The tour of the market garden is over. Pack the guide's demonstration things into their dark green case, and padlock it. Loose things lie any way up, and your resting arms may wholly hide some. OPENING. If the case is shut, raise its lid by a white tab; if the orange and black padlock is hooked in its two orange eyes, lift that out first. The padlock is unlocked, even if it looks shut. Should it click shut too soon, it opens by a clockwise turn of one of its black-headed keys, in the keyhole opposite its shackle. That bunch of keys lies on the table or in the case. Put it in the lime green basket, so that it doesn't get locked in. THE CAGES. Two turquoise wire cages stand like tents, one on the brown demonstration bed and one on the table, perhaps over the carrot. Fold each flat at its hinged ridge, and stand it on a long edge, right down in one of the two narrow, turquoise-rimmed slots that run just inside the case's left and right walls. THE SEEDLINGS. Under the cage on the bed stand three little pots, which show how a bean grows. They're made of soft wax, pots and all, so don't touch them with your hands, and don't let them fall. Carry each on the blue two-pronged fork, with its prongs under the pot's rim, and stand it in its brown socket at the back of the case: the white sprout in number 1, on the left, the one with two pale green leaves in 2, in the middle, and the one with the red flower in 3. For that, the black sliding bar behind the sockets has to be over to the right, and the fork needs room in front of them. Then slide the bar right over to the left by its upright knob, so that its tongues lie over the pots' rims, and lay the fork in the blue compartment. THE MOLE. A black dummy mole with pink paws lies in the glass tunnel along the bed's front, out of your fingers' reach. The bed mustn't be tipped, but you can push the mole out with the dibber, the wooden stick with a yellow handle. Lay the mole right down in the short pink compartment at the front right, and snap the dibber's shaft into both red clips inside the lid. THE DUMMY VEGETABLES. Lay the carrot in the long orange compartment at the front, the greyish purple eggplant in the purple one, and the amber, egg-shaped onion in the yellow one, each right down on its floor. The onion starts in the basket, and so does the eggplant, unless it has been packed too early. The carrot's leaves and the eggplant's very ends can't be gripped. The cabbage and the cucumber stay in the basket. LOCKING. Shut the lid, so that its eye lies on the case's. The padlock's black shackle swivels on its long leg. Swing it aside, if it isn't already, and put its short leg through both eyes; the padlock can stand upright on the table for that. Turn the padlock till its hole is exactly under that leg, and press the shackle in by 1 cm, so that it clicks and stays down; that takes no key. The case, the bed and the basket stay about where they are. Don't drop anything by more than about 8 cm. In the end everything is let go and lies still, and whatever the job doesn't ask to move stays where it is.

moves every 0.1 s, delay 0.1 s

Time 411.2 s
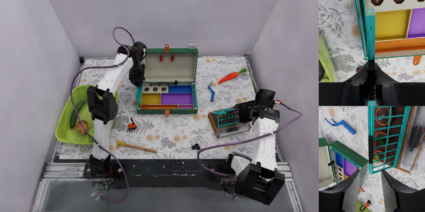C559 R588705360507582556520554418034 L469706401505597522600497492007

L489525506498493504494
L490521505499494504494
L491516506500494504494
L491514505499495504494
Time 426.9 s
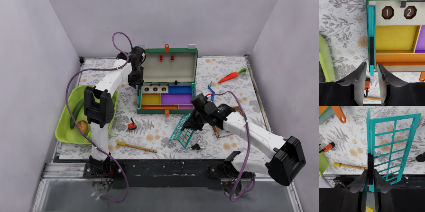C559 R525712346467586538576548457008 L465711404499594533600501498020

R476507506506496507494
R482503506505497506494
R486495507505499506494
R486498507505499506494
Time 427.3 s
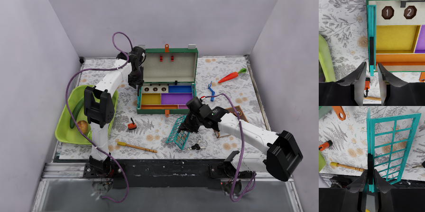C559 R521717346464585538578550461008 L465711404499594533600501498020

R485505505504498505494
R487507504503498504494
R490506504503499504494
R491502506504500505494
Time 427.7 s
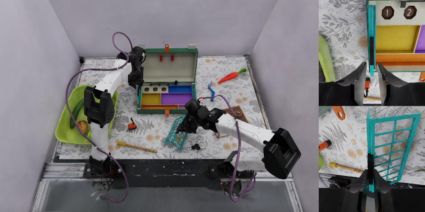C559 R519720346463585537578550463008 L465711404499594533600501498020

R491502506504500505494
R492502505504500505494
R492502505504500505494
R492502505503500505494
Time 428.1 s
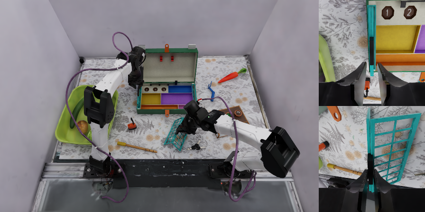C559 R519723346463585538578551463008 L465711404499594533600501498020

R492501506503500505494
R493500505503500504494
R494499503502500504494
R496498502502500503494
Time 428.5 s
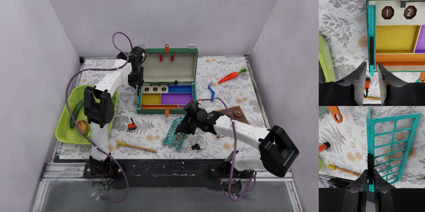C559 R518724347461583539577553464008 L465711404499594533600501498020

R497498502
R497498502
R497498501
R497498501
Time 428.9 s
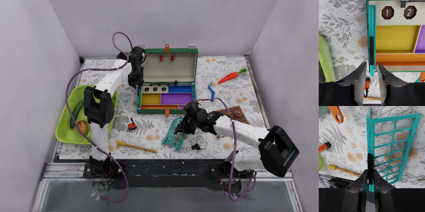C559 R518725347460583540577553465008 L465711404499594533600501498020

R498498501
R498498501
R499498500
R499498500
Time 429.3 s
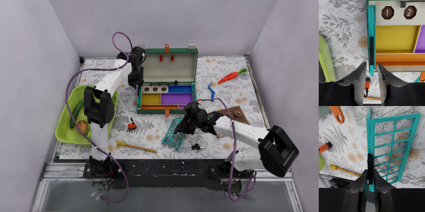C559 R517725347460582540576554465008 L465711404499594533600501498020

R499498500
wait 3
R500498501
hold
hold
R500498501500500500532
R500498501500500500532
R500498501500500500528
hold
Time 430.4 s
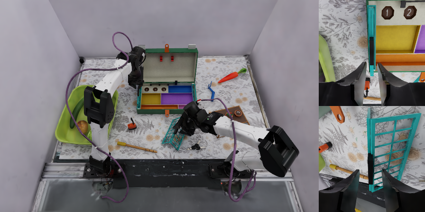C559 R517725347460582540576555465038 L465711404499594533600501498020

hold
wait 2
R504490496
R508482491
R508481492
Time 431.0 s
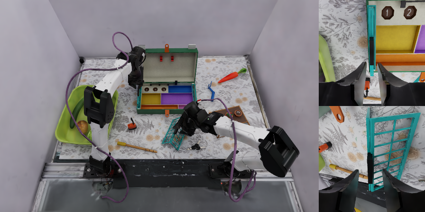C559 R518724347460582540576554465039 L465711404499594533600501498020

R506484495
R502488496498501493522
R500489495496501486522
R497487497495502480516
